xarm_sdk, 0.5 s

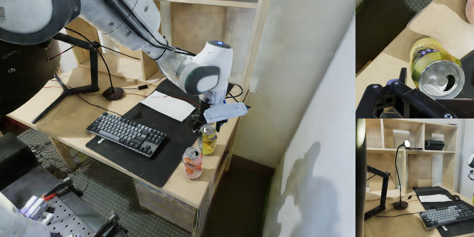R 599 -233 97, -1 1 -100, -78 62 1, 88. Camera 83 -451 629, 64 44 -64, 56 -83 -1
arm.set_servo_cartesian([598.7, -232.7, 96.5, 179.3, 0.0, -128.4])
arm.set_gripper_position(850)

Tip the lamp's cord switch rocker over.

arm.set_servo_cartesian([598.8, -233.2, 105.8, 179.6, 0.1, -128.4])
